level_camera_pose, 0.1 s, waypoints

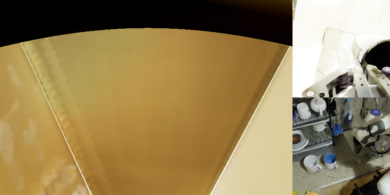R -1 1196 924, -15 99 -6, -97 -16 -18, 5. Camera 1510, 0 64 77, 100 0 0
R500799481485599494403484482005

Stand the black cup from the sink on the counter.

R504795465487599496401486493001
